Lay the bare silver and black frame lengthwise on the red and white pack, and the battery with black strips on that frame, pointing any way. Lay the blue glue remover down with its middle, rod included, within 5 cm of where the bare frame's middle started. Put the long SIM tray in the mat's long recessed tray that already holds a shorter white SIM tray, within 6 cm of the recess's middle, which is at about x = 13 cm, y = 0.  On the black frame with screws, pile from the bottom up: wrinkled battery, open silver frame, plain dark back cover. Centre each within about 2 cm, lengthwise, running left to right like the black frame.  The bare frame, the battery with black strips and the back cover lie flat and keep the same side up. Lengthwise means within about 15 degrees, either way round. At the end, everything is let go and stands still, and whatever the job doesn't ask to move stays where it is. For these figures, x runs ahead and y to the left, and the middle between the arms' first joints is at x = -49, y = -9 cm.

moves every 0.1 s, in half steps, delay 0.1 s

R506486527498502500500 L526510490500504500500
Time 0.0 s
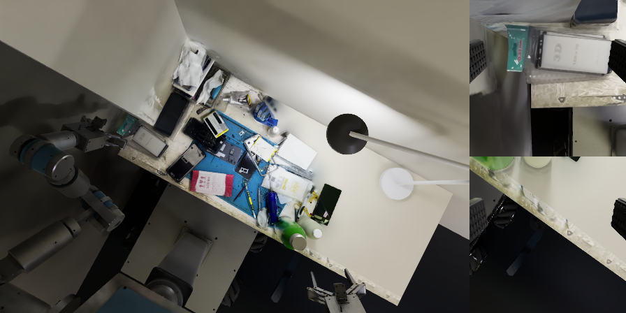C587 R576720170508597523598489515092e593695119 L406732281515596525587499452093e393714223

R506476555496502501500 L556520474500510502500
R510460586496502501494e512446581 L587532458498514502500
R515450607493504503494e509432592 L606538451498518502500e509516453
R517444616493504503491 L613542446498520502500e500514458
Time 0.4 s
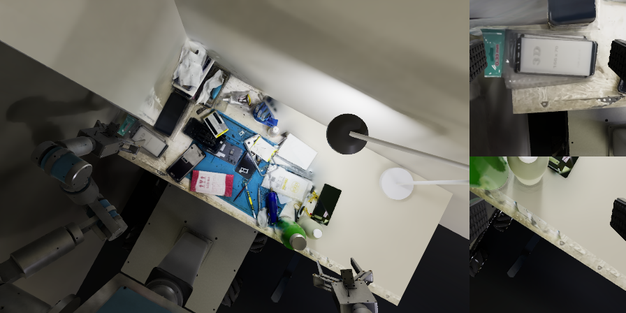C587 R580712186508598518599490510087e592688133 L422737275516596524584499446093e396716216

R515444615494504501495 L611544446498520502500
R480468610494506497489 L613542444498518502500
R439496602494506497492 L613542444498518502500e508502475
R408524579495502493487 L611546446498520502495e498502488
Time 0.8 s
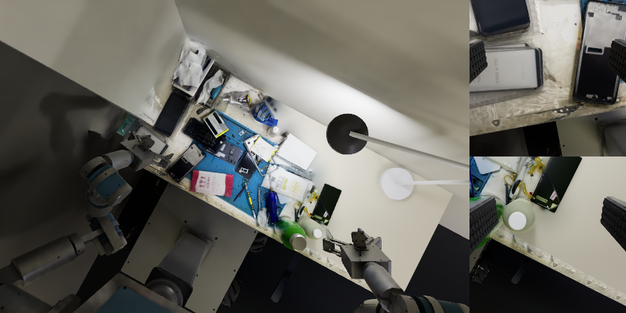C587 R577704209511598514599488506075e580681155 L445745265518596521577500436093e398717208

R388542558495502491492 L605550447498520502495
R384550550495498491487 L568554463498512500500
R386548550495498491492 L531560480500506500500e465514501
R410540537495496491491e415518528 L510548489e457514518
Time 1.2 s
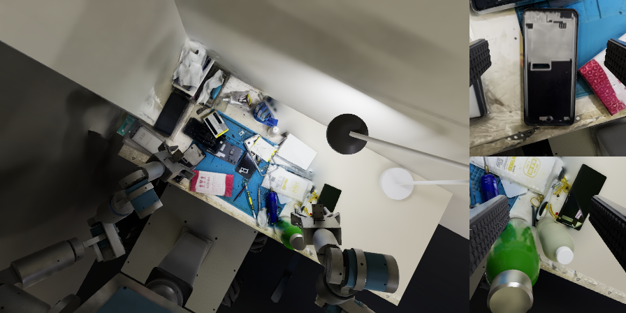C587 R555713220518598511598482503059e561684167 L459756259519596520572500430089e397718206

R433528527497496493500e430516520 L505534491
R464518513 L505518493
R485508504 L505506491e495500507
R494506501 L505500493e497498510
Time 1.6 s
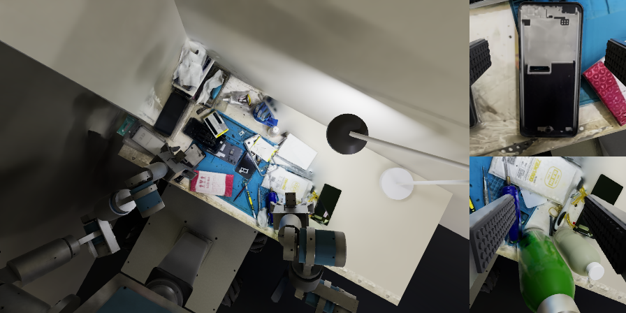C587 R547716224521597510598478504055e551686170 L459761259518596519571501430089e392720207

R494506501 L505502493
R494504499 L505502493
R494504499 L505502493
R498504500 L505500495
L503500496
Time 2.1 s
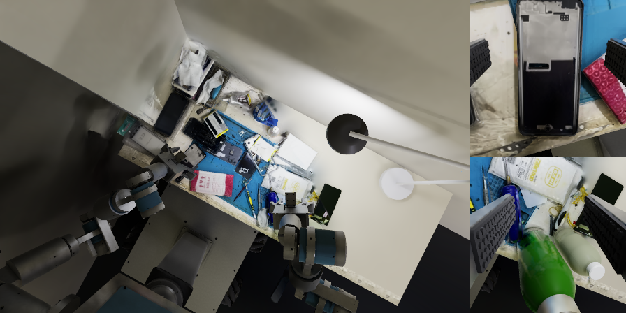C587 R547716224521597510598479504055e551687169 L459761258518597519571501430089e391720208

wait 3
R493530495 L507518505
R486558488499500496500 L514538512
R481588479497500493500 L511550508e469504522
R477604474497500493500 L504554503498502500500e458506524
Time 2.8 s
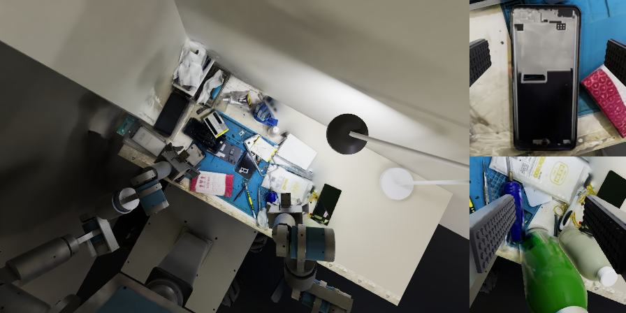C587 R544727222523597509597477505055e549694165 L462767260519596519571500429089e389721209

R475610474497500493500 L498542502
R477610474497500492500e466568444 L498528500
R481588477497500493500e470554455 L500514500500500500476
R484566484499500496500 L500504500500500500476e484496526
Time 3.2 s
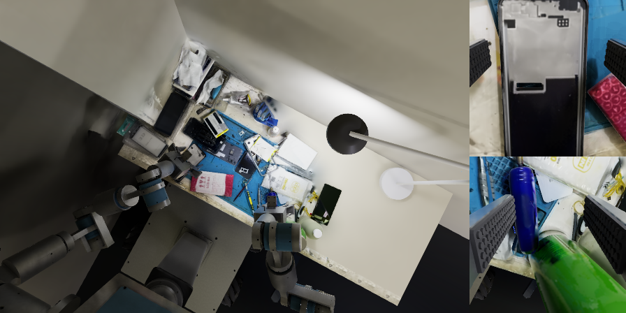C587 R540749216528596507596471506055e544706156 L462773260519596518570500429080e384721211

R493532493 L500500500500500500485e484496526
R499510496 L498500500500500502493
L500500500500500500493
L500500500500500500493
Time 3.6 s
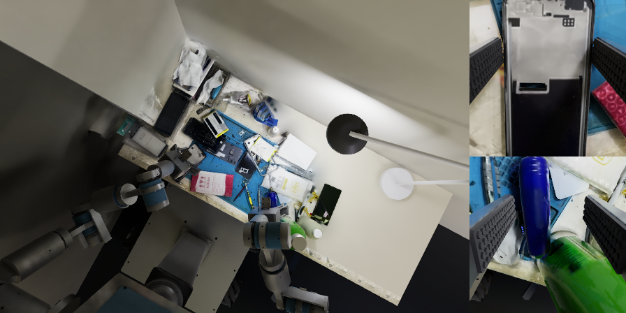C587 R539753216529595507595470506055e542710153 L461773260519596519570500429072e383721214

hold
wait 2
R502522488 L502468498500502500490
R503544478 L503436496
R505564481 L541442466502534498490
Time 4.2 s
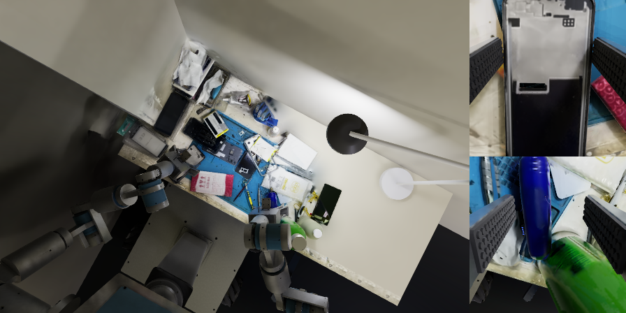C587 R539757214529595508595471505055e543712150 L461768259518597518569500428072e385719216

R504572486 L575462432502564500490e524474540
R501554492 L591484414500576500490e526470544
R501534496 L596498413500582500490
R500514500500500500460 L589510414500576498490
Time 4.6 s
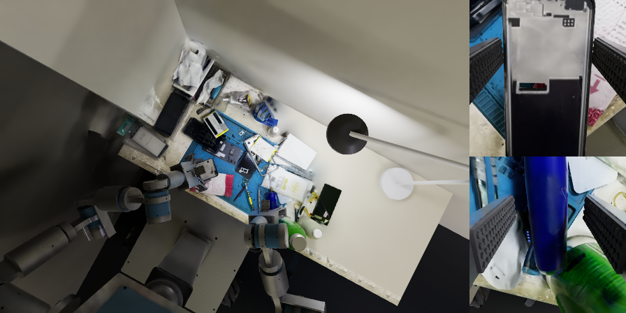C587 R540768213529595508595471505055e543716144 L478764243524597506522501402072e391714222

R500504498500500500460 L587516420500572498490
R500500500500500500467 L547532456500540500490e517478523
R500500500500500500485 L514540490500508500490e489494519
R498500500500500500486 L500526502500500500516
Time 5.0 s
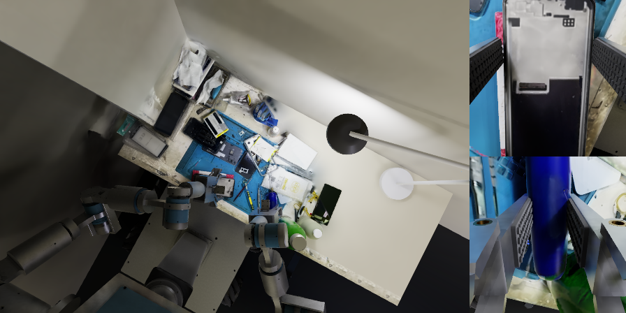C587 R540769212529595508595471505025e543716143 L490769232527596498489501401072e396710225

R500500500500500500486 L500506500500498500516
L500498500500500500513
Le496494512
Le496494512
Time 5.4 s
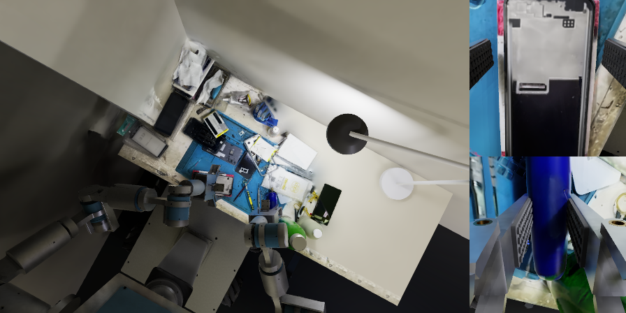C587 R540769212529595508595471505025e543716143 L490771232526597497489500401086e395710226

hold
hold
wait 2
R498470500 L498474500
R498438500 L496446499500498500500
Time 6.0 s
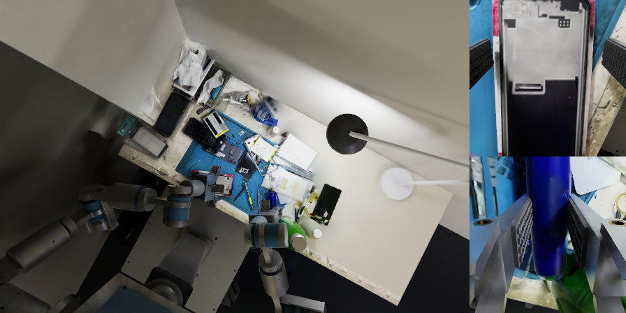C587 R540767212529595507595470505025e543715145 L490769232526596498489501401086e395709228

R460436524500464500490 L465430507503488507500
R425446546498430500490 L432422512504480515500e508476529
R399472558500414500490 L402438518505472519500e496484528
R387494564502406500490 L386456522509466520500
